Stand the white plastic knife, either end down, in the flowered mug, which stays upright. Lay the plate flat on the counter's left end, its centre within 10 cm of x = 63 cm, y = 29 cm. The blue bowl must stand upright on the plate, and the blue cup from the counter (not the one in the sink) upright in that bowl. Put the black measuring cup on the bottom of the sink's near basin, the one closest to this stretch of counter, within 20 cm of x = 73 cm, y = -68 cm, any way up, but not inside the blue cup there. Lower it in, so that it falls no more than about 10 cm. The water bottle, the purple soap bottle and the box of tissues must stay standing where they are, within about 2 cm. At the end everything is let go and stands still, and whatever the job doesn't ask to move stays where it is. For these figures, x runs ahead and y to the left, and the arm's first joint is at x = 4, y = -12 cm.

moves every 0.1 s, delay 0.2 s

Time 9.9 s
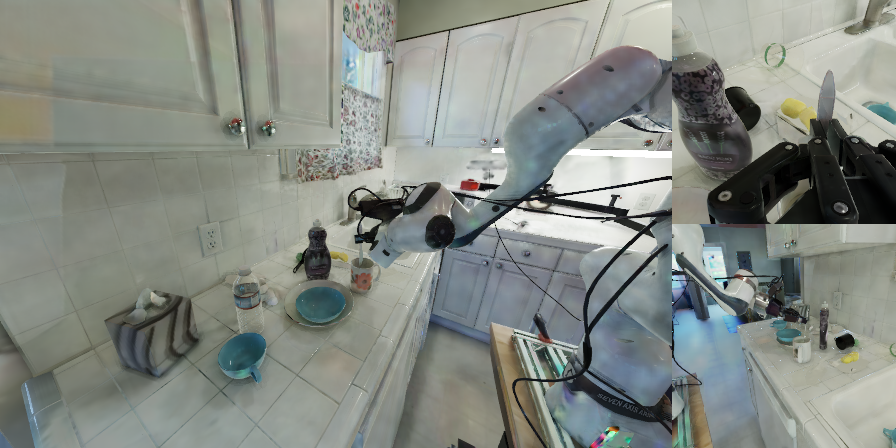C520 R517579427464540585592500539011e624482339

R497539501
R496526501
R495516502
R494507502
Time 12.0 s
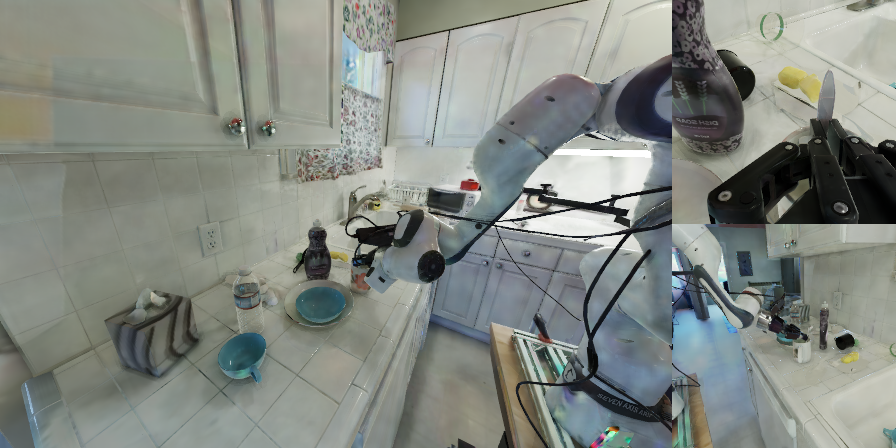C520 R516597427465540585593500538011e611485343

R501499499500500500512
R501498499
R504491491
R508483482
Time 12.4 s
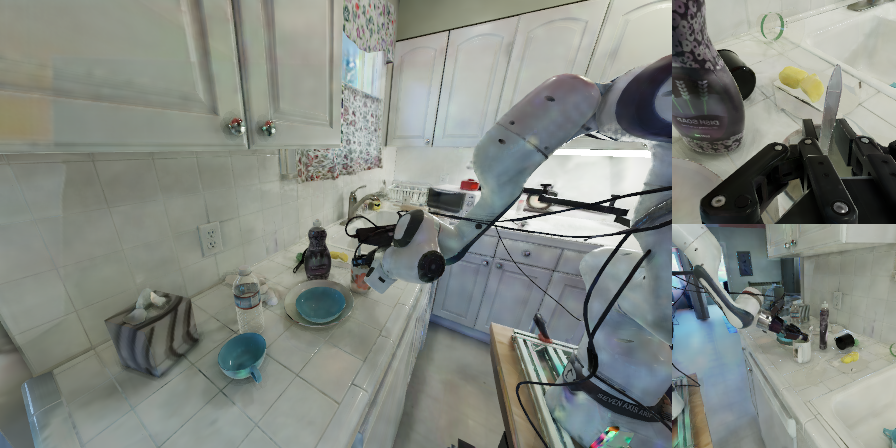C520 R516597427465540585593500538023e611485342

R510474466498500500500
R513468452497501499500
R502474437491500497500
R490483426485500496500
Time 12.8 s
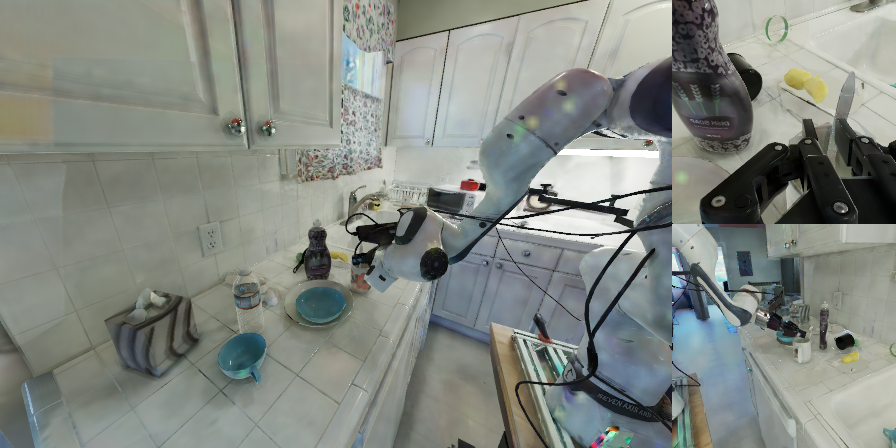C520 R515593423464540584592502538023e615484341

R477495422480499494500
R466505422477498494500
R456511428475497494500
R448513433474496494500
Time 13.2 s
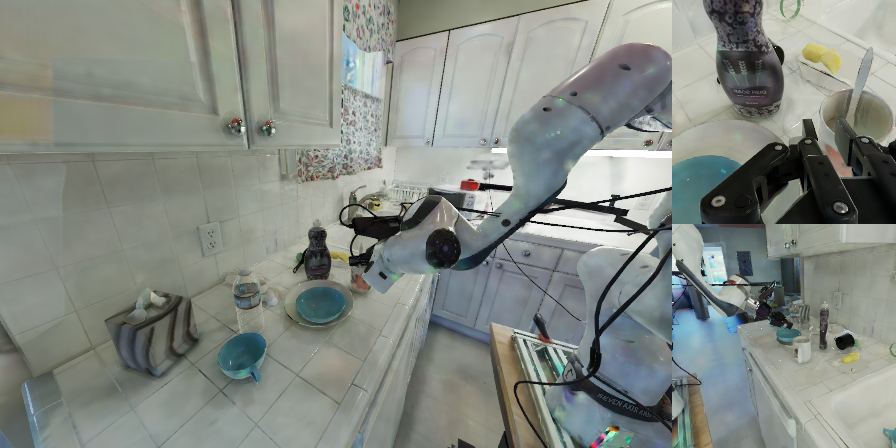C520 R511588402467553578593505537023e623481336

R440516437474496494500
R435520439475497494500
R431522439475497494500
R429523438476497494500
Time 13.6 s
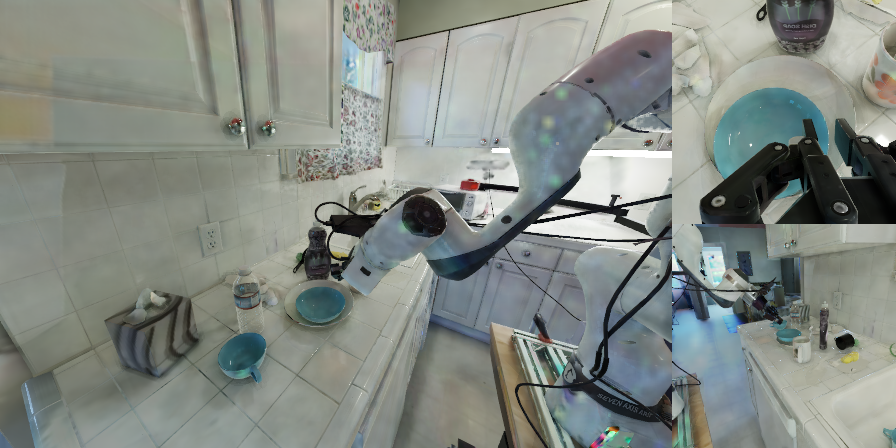C520 R499589381468573561593510536023e619482334

R428523438477496495500
R428522438478497495500
R434520442481497495500
R439518446483498494500
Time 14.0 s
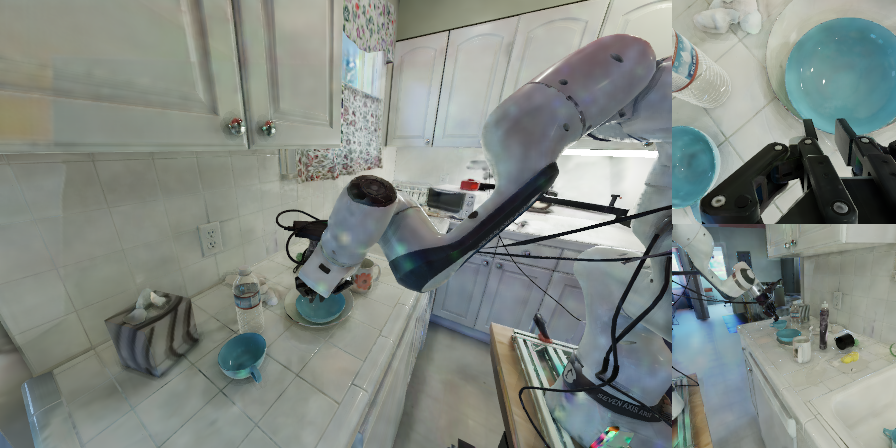C520 R481593361471587540593515534023e606486334

R451515457487498494500
R459513465489498495500
R473510480493499496500
R483508490496499497500
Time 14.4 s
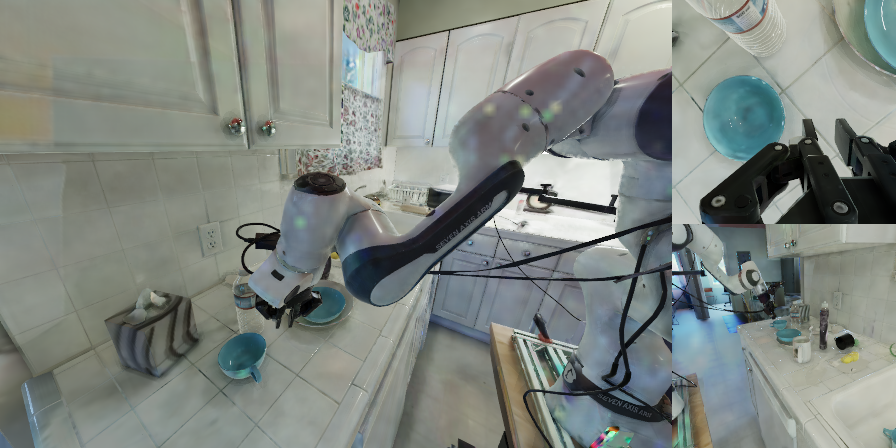C520 R466597345473593524593518533023e594492334

R491507496497499497500
R496505497498499497500
R498505497498498497500
R498504496498498497500
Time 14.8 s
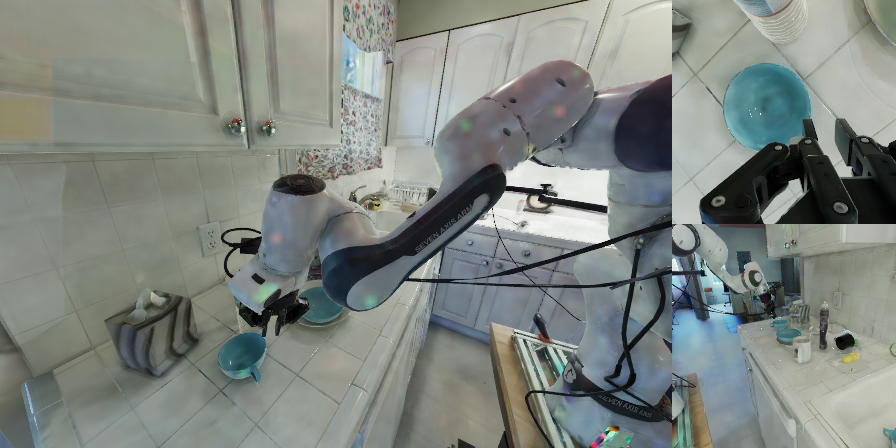C520 R461598342474594521593518532023e589496334

R498504497
R498503498
R499502499
R499501500
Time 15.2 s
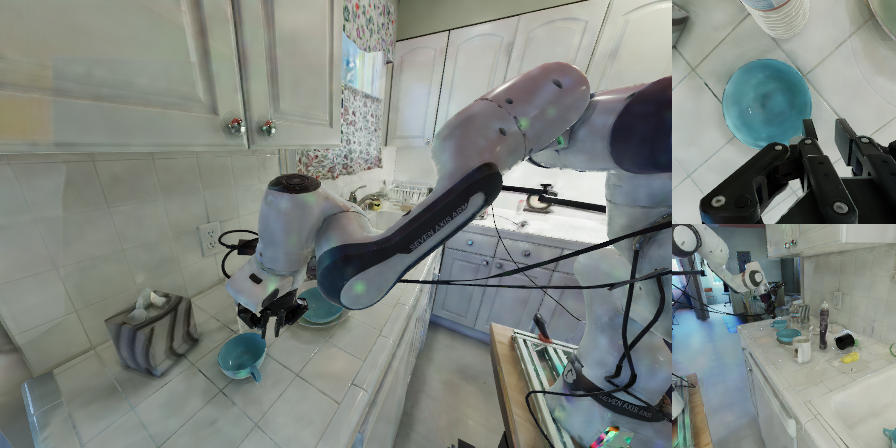C520 R460599341476595519593517533023e588496334

hold
hold
hold
hold
